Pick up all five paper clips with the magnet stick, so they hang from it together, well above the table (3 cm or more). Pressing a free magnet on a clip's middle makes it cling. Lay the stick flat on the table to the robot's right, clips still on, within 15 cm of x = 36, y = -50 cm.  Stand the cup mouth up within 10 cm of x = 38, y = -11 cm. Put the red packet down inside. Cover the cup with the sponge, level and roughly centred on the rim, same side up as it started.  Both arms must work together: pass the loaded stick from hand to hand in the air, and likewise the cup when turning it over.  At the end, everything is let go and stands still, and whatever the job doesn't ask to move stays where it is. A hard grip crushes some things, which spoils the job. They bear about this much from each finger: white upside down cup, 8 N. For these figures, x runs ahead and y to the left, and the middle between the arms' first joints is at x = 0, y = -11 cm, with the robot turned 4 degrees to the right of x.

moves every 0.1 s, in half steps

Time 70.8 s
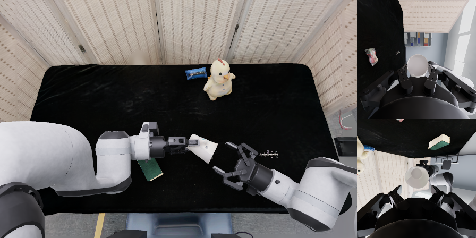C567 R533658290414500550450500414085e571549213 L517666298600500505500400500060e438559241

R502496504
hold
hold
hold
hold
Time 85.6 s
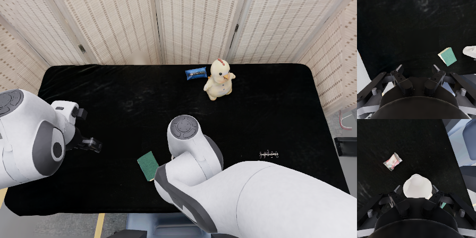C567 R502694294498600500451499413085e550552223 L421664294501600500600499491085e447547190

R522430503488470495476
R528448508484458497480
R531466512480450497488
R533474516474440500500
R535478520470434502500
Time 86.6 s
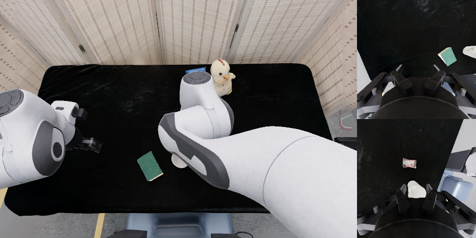C567 R514681300503595470533471410061e554554228 L421664294501600500600499491085e447547190

R545546545456414525500
R547552547456412529500
R547558547454410531500
R543566543454410537500
R538572540453412541500
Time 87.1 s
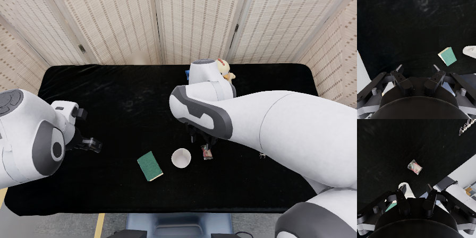C567 R522688305504585448582467453061e557565247 L421664294501600500600499491085e447547190

R534574536453418543500
R532572536455422543500
R530568534457432541500
R530562534461438542500
R526554530468450534500
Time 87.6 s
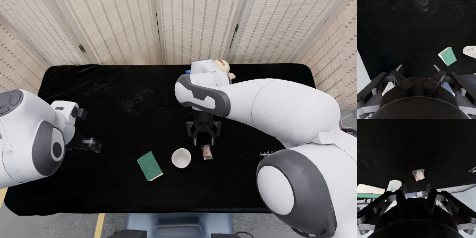C567 R526698309507572431600491501061e560583263 L421664294501600500600499491085e447547190

R524546526474460526500
R521532519483474513500
R517520515490484503500
R517512511494490496500
R518508507496494494500
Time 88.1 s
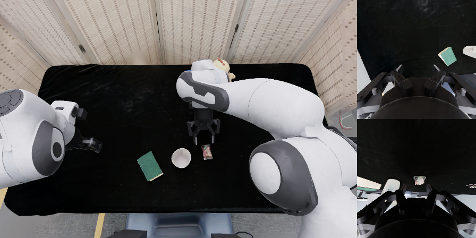C567 R527702311507567426599504513061e561592269 L421664294501600500600499491085e447547190

R520508505497494492500
R520510501497494490500
R516512501499496492500
R508512501
R502506500
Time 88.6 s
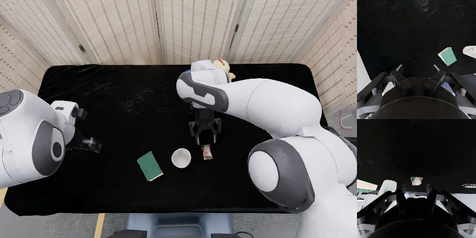C567 R529703312511566425599502516061e561594269 L421664294501600500600499491085e447547190

hold
hold
R498496500
hold
hold
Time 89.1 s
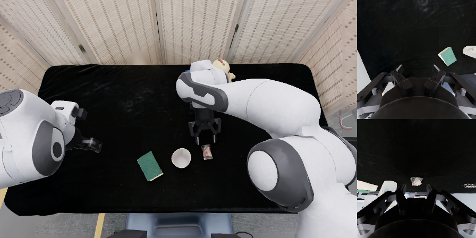C567 R529703312511566425599501516061e561595270 L421664294501600500600499490085e447547190

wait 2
R502508494
R503518490
R503530486
R501540484
R501542486
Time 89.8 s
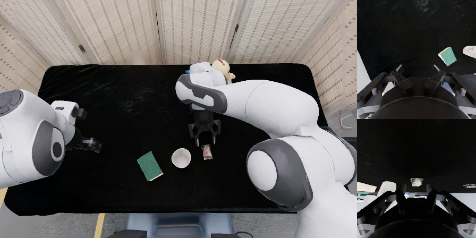C567 R529705310512565425599500516061e560595270 L421664294501600500600499490085e447547190

R501540492
R500534496
R502526500
R502520500
R500516502
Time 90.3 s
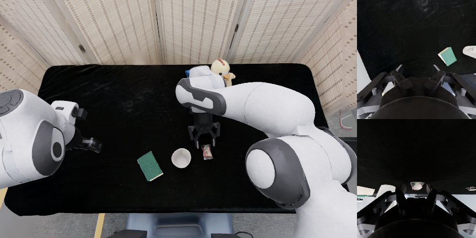C567 R529708309512564424599500516061e560597271 L421664294501600500600499490085e447547190

R500514502
R500514502
R500514502
R502512500
R502508498
R500504498
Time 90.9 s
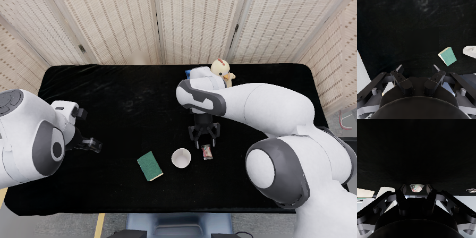C567 R529710309512566425599500516061e561597271 L421664294501600500600499490085e447547190

hold
hold
R500500500500500500473
R500500500500500500473
R502502498500500500476
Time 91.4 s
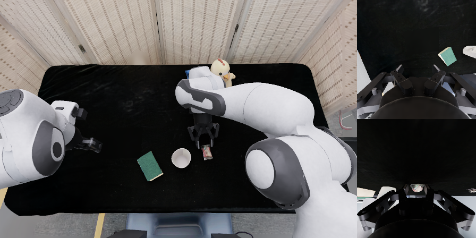C567 R528709310512566426599500516044e560597270 L421664294501600500600499490085e447547190

R506504498500500500485
R508506497498500500493
R508502497
R508502497
R508502497
R508502497
R508502497
R508502497
R508502497
R508500499
R508498499
R508482503500500500500
R508466506502500498500
R506436502516504493500
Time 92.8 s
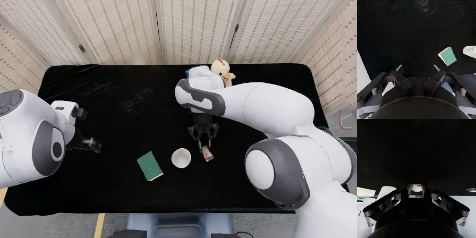C567 R528709310512567426599500516033e560594269 L421664294501600500600499490085e447547190

R502406496529506488500
R502376472553512483500
R504388464547510485500
R510372437559514482500
R509362416576522479500
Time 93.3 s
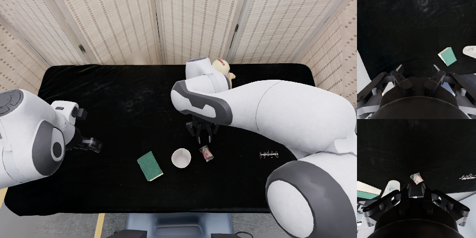C567 R526695311514582444599489509033e560575258 L421664294501600500600499490085e447547190

R506350402592528478500
R489342385600532478500
R480342370606536479500
R465372384609538481500
R454392411613538485500
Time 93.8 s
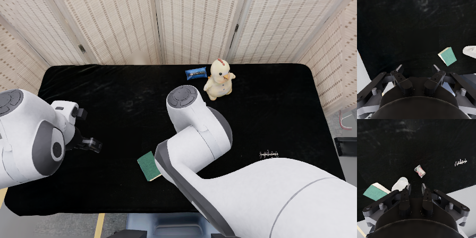C567 R515674297517598499596483479033e552549212 L421664294501600500600499490085e447547190

R445428456607532491500
R443474480595528494500
R456512495570522498500
R466532506552518503500
R485524515530514504500
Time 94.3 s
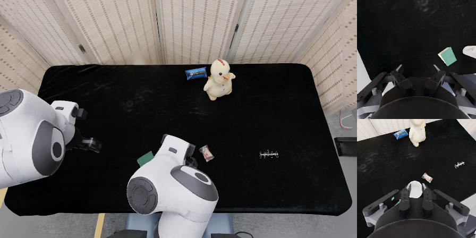C567 R503671292523586545592496460033e543549187 L421664294501600500600499490085e447547190

R495508518516510503500
R499494518508506503500
R497490516506504502500
R495490512506502500500
R495490512
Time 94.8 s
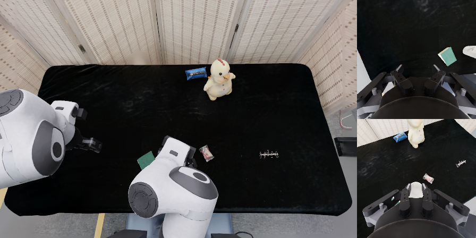C567 R504673293523585548591499458033e541550188 L421664294501600500600499490085e447547190

R495490510
R495492508
R498494506
R500496502
hold
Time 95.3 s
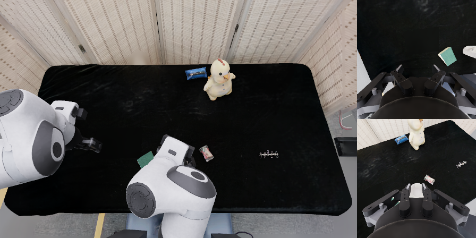C567 R503671294523584549590500457033e540550187 L421664294501600500600499490085e447547190

hold
hold
hold
hold
R517508509482494493528
R533514522467486488528
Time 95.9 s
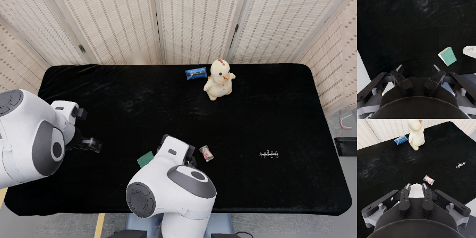C567 R504671295525584549591497458041e541550189 L421664294501600500600499490085e447547190

R555516544439474482525
R569522556417466481516
R570530563399460484508
R566538562388456489500
R545564549386454497500
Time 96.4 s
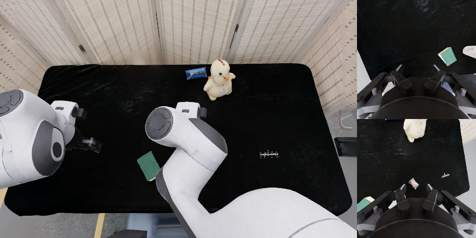C567 R521669305535592519593469480061e550548207 L421664294501600500600499490085e447547190

R526584538384454503500
R505612522387458511500
R489628511393460513500
R484636507399464516500
R482636505405466516500
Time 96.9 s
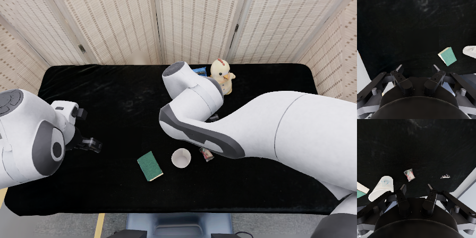C567 R528681309537588470592470524061e563563244 L421664294501600500600499490085e447547190

R484626505413468516500
R486616505419472517500
R488596505431476516500
R490580505443482514500
R490558503459486511500
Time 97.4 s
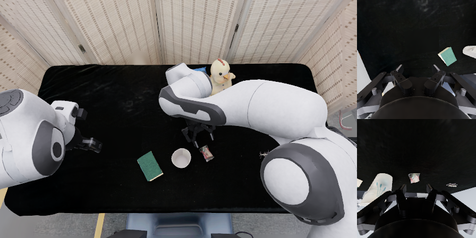C567 R527698310537571441589492545061e562589267 L421664294501600500600499490085e447547190

R492538501473490508500
R494524498482492505500
R496516494486492503500
R499514492488492503500
R499518490488492503500
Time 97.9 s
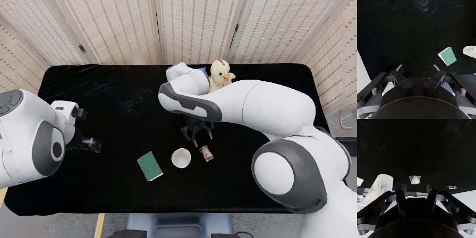C567 R526700312537568436588497547061e561595270 L421664294501600500600499490085e447547190

R499520490490494503500
R499518492494498502500
R498512494
hold
R500494500
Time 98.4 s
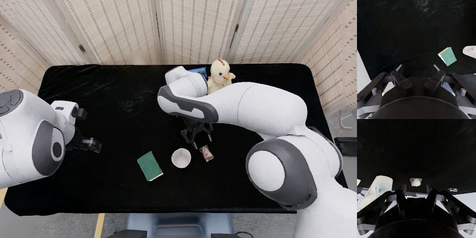C567 R526703310538565434587500550061e559598271 L421664294501600500600499490085e447547190

R500492502
R500492500
R498494498
R498496496
R498496494
R498496494
R500496494
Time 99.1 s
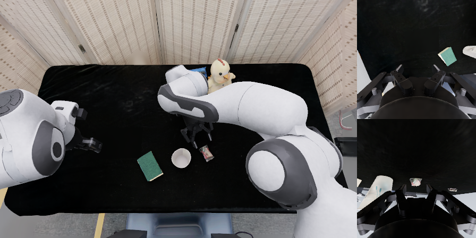C567 R526703311537566434587500549061e559598271 L421664294501600500600499490085e447547190

R500496496
R500496496
R502498496
R502500496
hold
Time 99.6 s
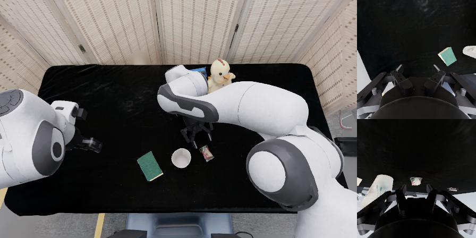C567 R526702310537566434587500550061e559598271 L421664294501600500600499490085e447547190

hold
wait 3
R502508496
R505514492
R507526484
R509534481502504502500
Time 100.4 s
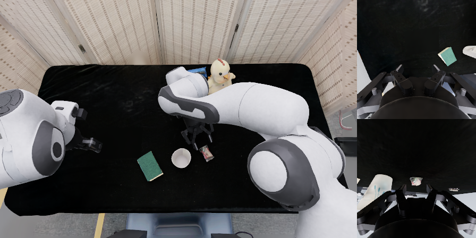C567 R527704309537565434587501550061e560597271 L421664294501600500600499490085e447547190

R509536481
R509534485
R503528490
R498522496
R496518502
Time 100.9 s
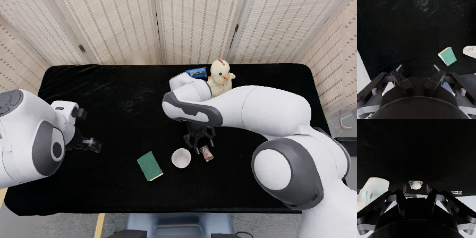C567 R529708306536565433587502549061e562598271 L421664294501600500600499490085e447547190

R494516504
R494514506
R494512506
R494512506
R494512506
R494512506
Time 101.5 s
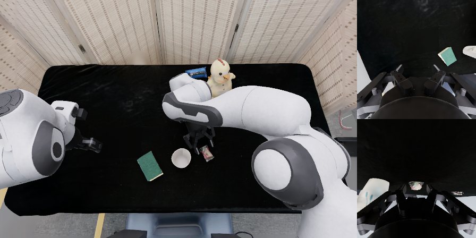C567 R528709306536565433587502549061e562598271 L421664294501600500600499490085e447547190

R496510504
R498508504
R498508502
R500506502
R500504502
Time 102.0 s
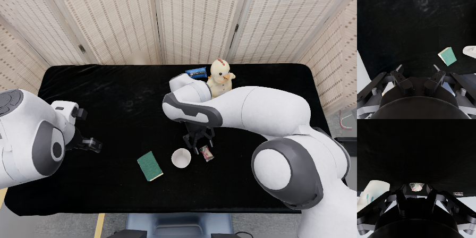C567 R528710306535566434588501548061e562598271 L421664294501600500600499490085e447547190

hold
hold
R500500504
R500500504
R500500504
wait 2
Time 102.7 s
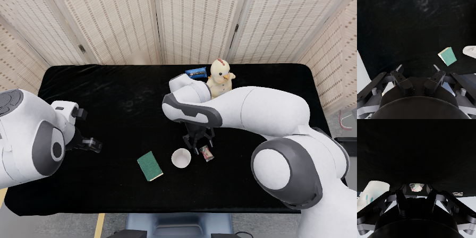C567 R528710306536566434588501548061e562598271 L421664294501600500600499490085e447547190

hold
hold
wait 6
R502500500498500498471
R502500500498500498471
R500500498498500500475
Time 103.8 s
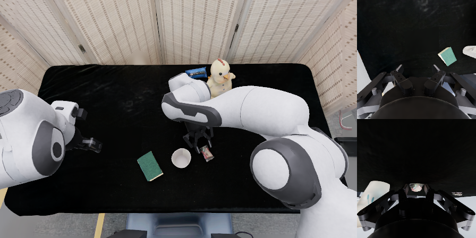C567 R528709307536566434588500548044e561598271 L421664294501600500600499491085e447547190

R502502496498500500484
R506504496498500500492
R506504496498502500494
R506504496498502500494
R506504496498502500494
R506504496
R506504496
R506504496
R506504496
R506504496
R506504496
R506504496
R506504496
R506504496
R506504496
R506504496
R506504496
R506498496
R506492498
R502474504500500504490
R497454510499498508490
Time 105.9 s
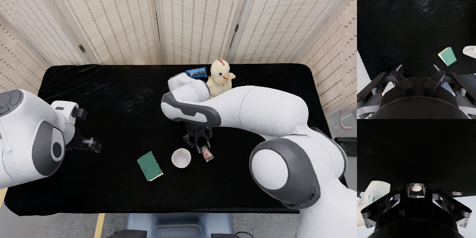C567 R527709307536566434588500548039e562597271 L421664294501600500600499491085e447547190

R495424512504492526490
R491396511509484545490
R494370504518476567490
R497356492525470580490
R494356468533462584490
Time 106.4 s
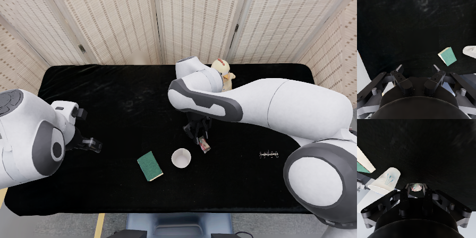C567 R523693313517581444578524558039e572585263 L421664294501600500600499491085e447547190

R489364447539458585490
R477382426543454579490
R467398414547452573490
R468418412550454563490e481362298
R485456425540466539490e464396339
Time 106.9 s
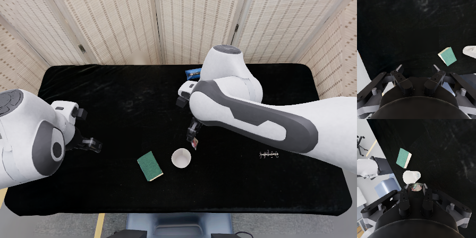C567 R513669308480592466542540581039e586563238 L421664294501600500600499491085e447547190

R494476433540470531490
R499496450533476520490
R483504451538474530490
R469510450545470541490
R459532447547468545490
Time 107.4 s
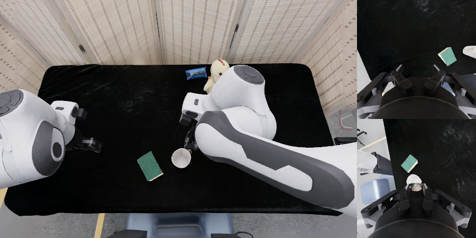C567 R509664301464592487518521596039e590555220 L421664294501600500600499491085e447547190

R458546443545468547490
R463548448538472538490
R471544454532478532490
R482528467521486519490
R489518479513490511490
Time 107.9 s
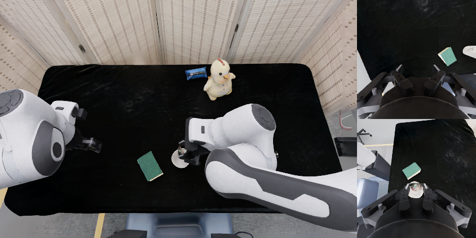C567 R503671295446584499503503600039e603561220 L421664294501600500600499491085e447547190

R493510488508494505490
R496510494506496500490
R500512494506496498490
R500514494506496498490
R503512492
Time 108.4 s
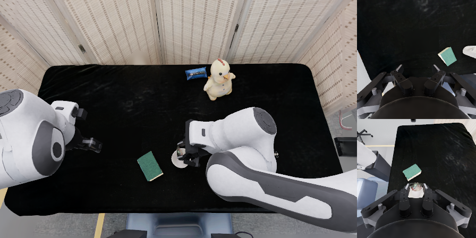C567 R502671294444583500501501600039e604563220 L421664294501600500600499491085e447547190

R502510494
R504508498
R504504502
R504504502
R504502502
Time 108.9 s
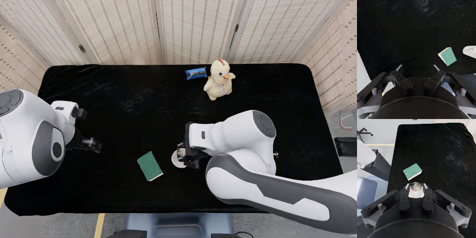C567 R502672293444583500500500600039e604562220 L421664294501600500600499491085e447547190

hold
hold
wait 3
R500508502
R500518502
R498536500
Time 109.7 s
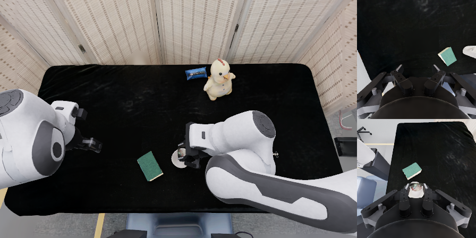C567 R503673294445583501500499600039e603562221 L421664294501600500600499491085e447547190

R498550498
R496558496
R496562496
R496556496
R496550496
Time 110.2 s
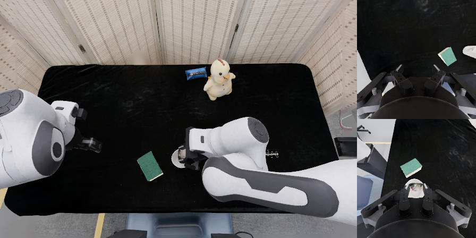C567 R503683294445583501500499600039e601564228 L421664294501600500600499491085e447547190

R496538496
R496530496
R496522496
R496520496
R496514496
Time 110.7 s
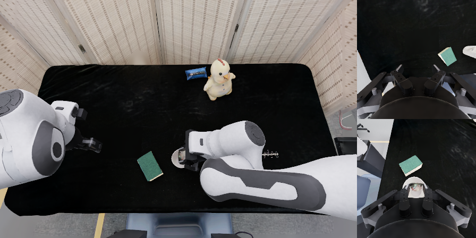C567 R503688294445584501500499600039e600565232 L421664294501600500600499491085e447547190

R496510496
R494506496
R494504498
R494504496
R496502498
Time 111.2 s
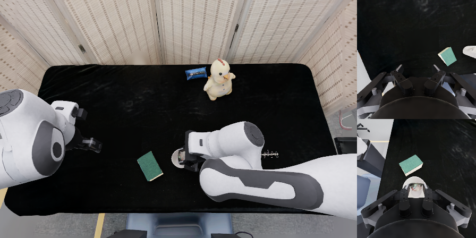C567 R503689293445584501500499600039e599566233 L421664294501600500600499491085e447547190

hold
hold
hold
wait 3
R498500498498500500514 L528520496500490500500
R498500498498500500505 L557540492500478500500
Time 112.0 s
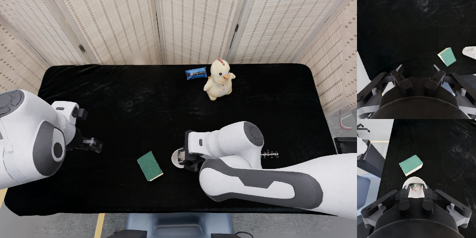C567 R503689294445584501500499600039e599566233 L421664293501600500600499492085e447547190

R498500498498500500505 L601572484500462500500
L634596480498452502500
R500496498 L654614478498444500500
R500490500 L662622478498440500500
R506472498496504498500 L658620480498440498500
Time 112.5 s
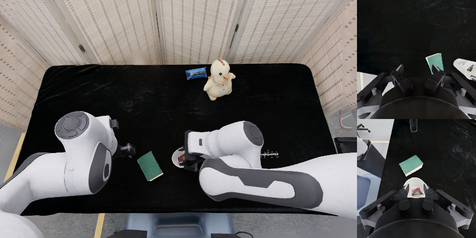C567 R502688294445584500500500600044e600565232 L447681289499600501597501525085e449547195

R510456499494506498500 L653618484498442496500
R544444495485524491500 L629600488498450494500
R579444491477540483500 L607584495496460496500
R625452486468562472500 L566556502496474496500
R658466478460578463500 L535534510496486494500
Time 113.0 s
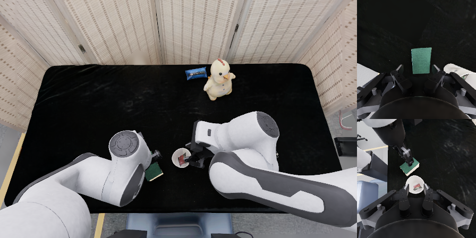C567 R511676294449586500519511598044e602561218 L468696284499600501586501551085e447548210

R676480471457588459500 L517516519498494494500
R680488467455594457500e453456365 L509508521
R676488467459598457500e458470377 L509504519
R674484469465600458500 L509504517
R670478469470602460500 L509504513
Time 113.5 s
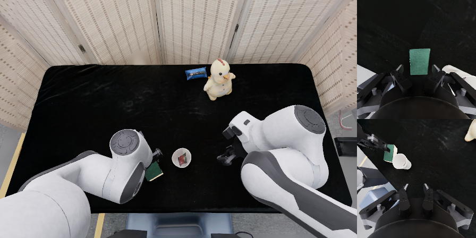C567 R544671291472596500573521565044e596554194 L469697286500600501585500552085e446548214

R668474471474602462500 L507506508
R666472471480602463500 L504504502
R664468474484602463500e473500426
R644470477490590467500e482504441
R619472482494578472500
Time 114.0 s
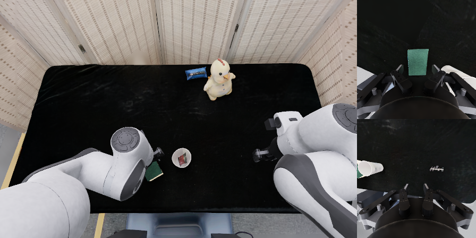C567 R572666287492600500599508512044e591553180 L470698286501600500585499552085e445549216

R573482485497550480500
R539490488499528488500e493500484
R515498491499514492500e496500494
R506502492498508494500
R505502492498506494500
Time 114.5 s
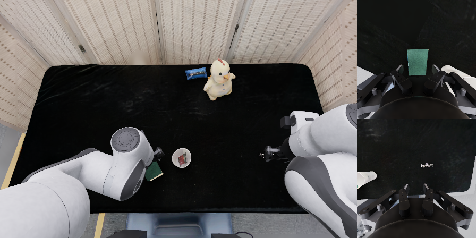C567 R581663286498600500600502492044e591554177 L470698286501600500585499552085e445549216

R503504492498504496500
R500502494
R500502494
R502504496
R502504496
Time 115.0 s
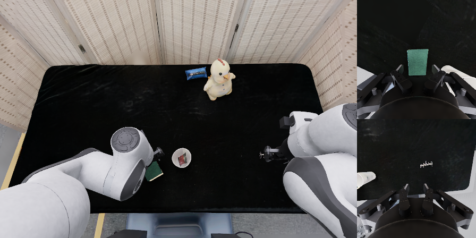C567 R581663286500600500600500491044e591554177 L470697287501600500585499552085e445549216

R502504496
hold
L498502496
L500502496
hold
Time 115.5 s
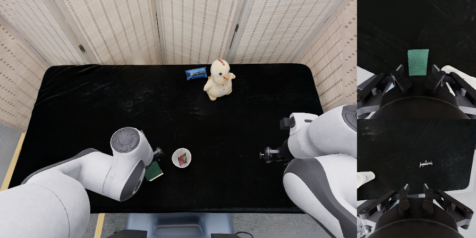C567 R581663285500600499600500490044e590554176 L469697287501600500585499552085e445549215

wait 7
L500510500
L500520500
L502534502500502500500
L502548502
L504556504
